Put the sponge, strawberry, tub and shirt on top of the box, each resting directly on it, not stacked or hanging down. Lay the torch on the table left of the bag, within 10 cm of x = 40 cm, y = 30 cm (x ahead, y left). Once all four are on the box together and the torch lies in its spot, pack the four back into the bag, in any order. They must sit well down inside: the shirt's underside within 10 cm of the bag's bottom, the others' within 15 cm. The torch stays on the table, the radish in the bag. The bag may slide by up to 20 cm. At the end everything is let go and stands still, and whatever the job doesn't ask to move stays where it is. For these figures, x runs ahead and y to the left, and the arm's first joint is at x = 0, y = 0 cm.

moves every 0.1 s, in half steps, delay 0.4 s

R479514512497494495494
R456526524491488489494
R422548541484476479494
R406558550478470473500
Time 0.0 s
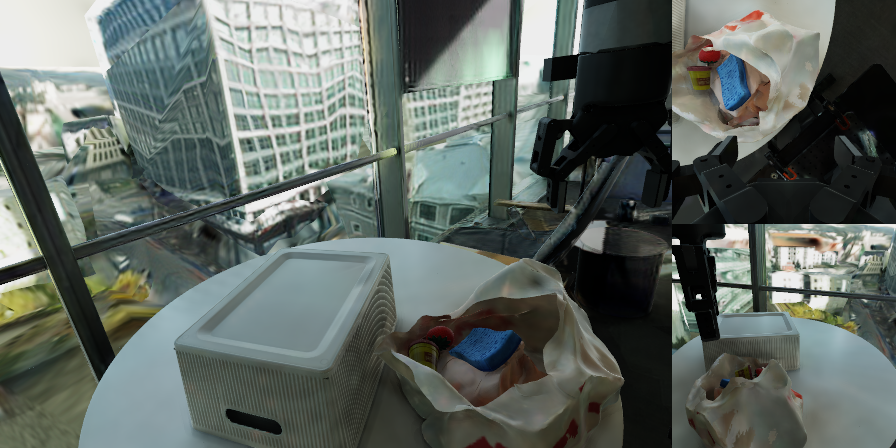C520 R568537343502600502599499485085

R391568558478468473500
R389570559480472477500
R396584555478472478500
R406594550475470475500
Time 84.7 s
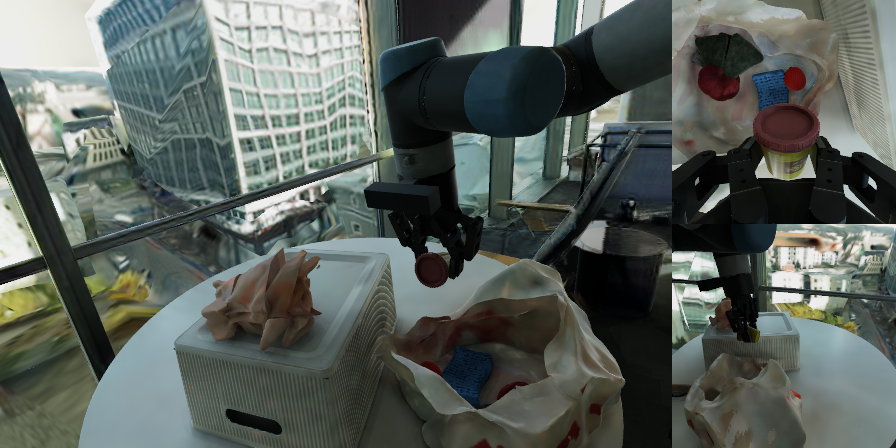C520 R533568365511598515418501558041

R514630522
R514608517
R511588512
R508560507
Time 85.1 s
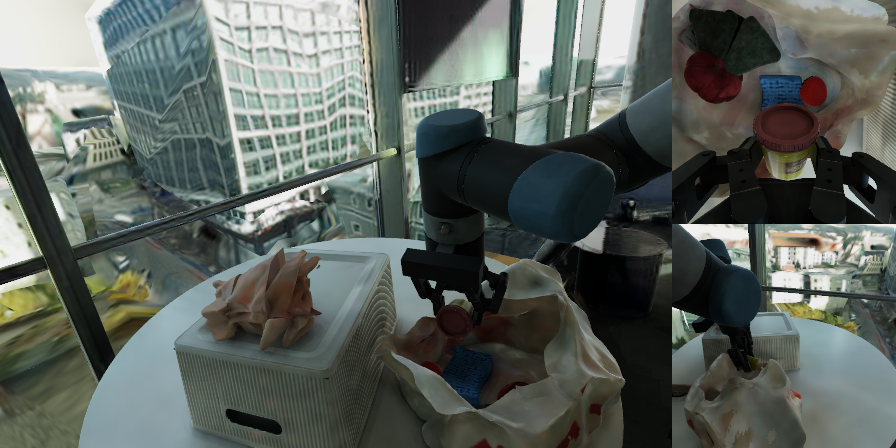C520 R537590366510598518413499549041

R507550505
R504530503
R503518498
R503506496497500499516
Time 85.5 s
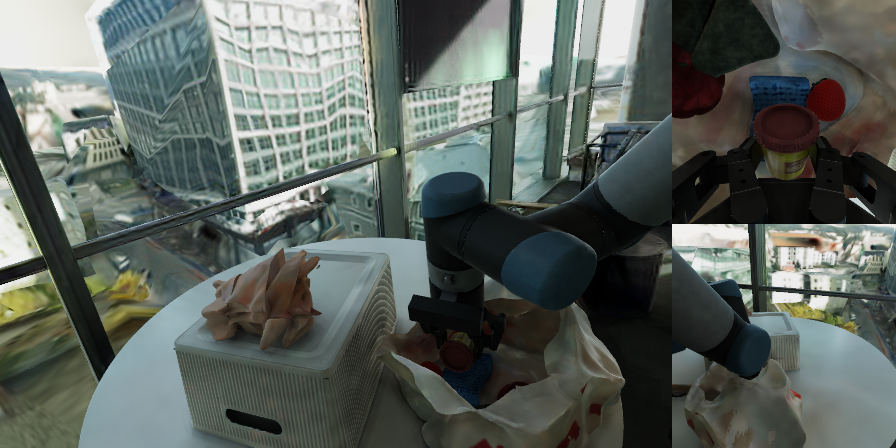C520 R539606368510598518413499549041

R501506497498500501516
R501504497498500501516
R500504500500500500511
R502504499
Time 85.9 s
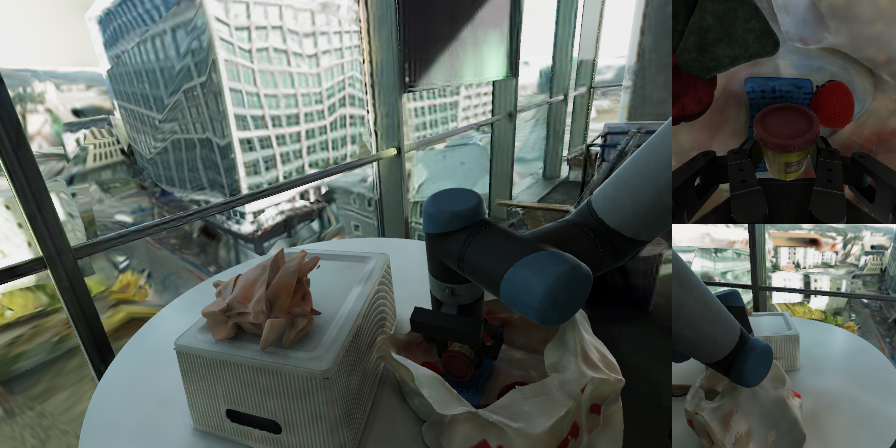C520 R539609369510598518413500549041

hold
hold
hold
hold
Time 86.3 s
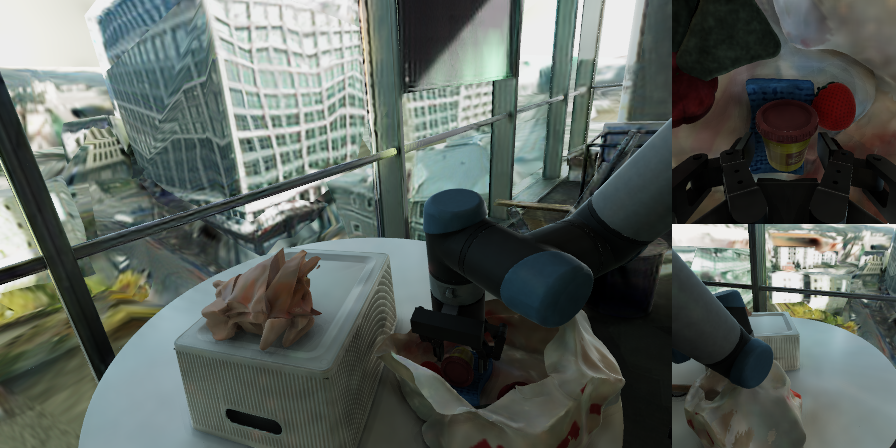C520 R539610369510598518413500549056

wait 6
R497474495
R494446490
R490402483
R487378480
R480358477
R477356474
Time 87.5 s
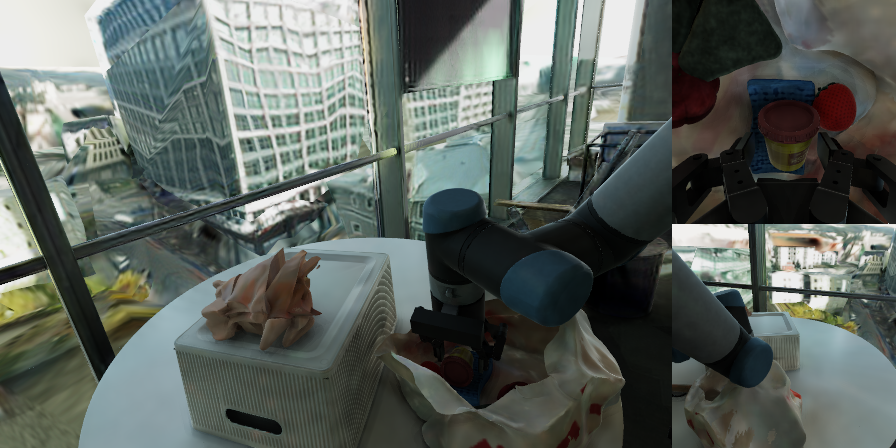C520 R539606368510598517413500549056

R465370474502514503500
R455386472503528505500
R450416475502558508500
R451432477503576510500
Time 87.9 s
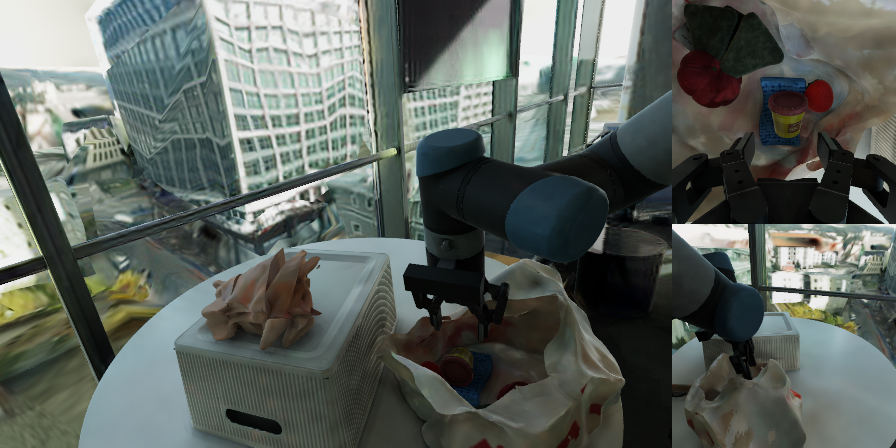C520 R536584363510598517413501549056

R447448479504590511500
R442452477504588511500
R436458476504588511500
R435460474504588511500
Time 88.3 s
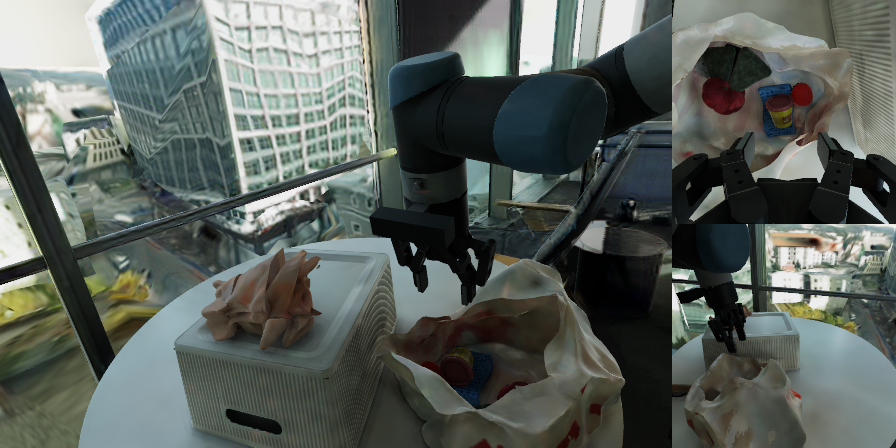C520 R528567358511598515432497573056

R434460475504588511500
R434460475502588512500
R434460475503588514500
R434462475502588512500
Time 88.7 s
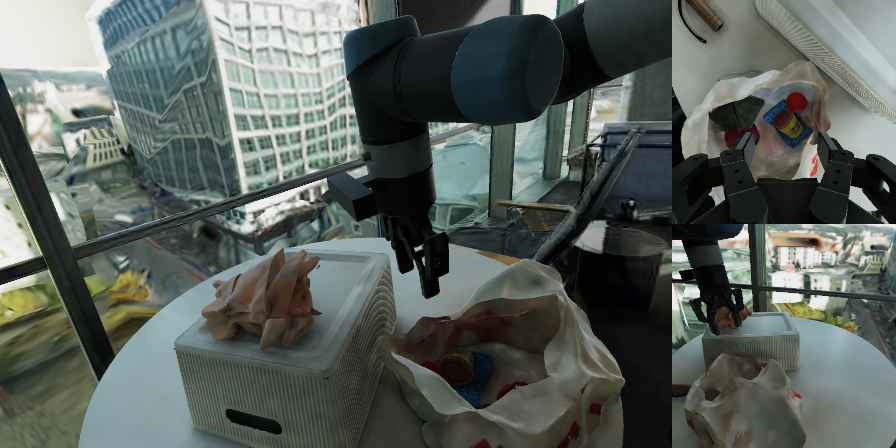C520 R517560354512599511482491598056

R432464476504590511500
R431464479502590512500
R431468483502588512500
R431470488502588512500
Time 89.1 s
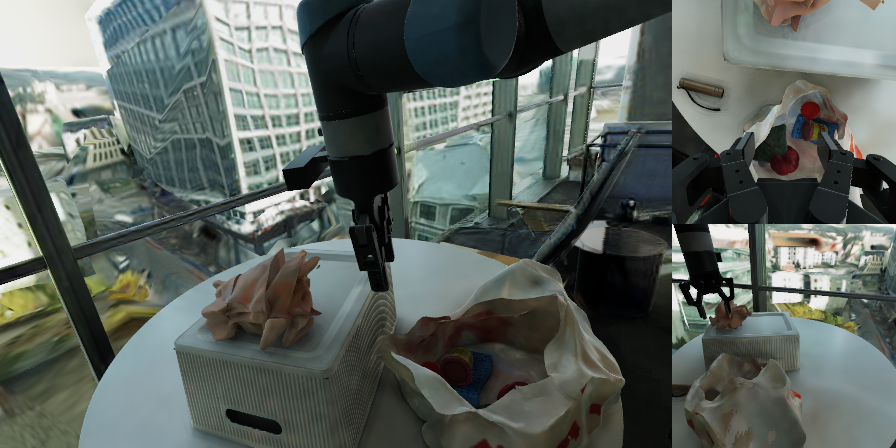C520 R505553350509599507538490592056

R424476494503588510500
R417476498503588510500
R391482514499584507500
R371488528497582506500
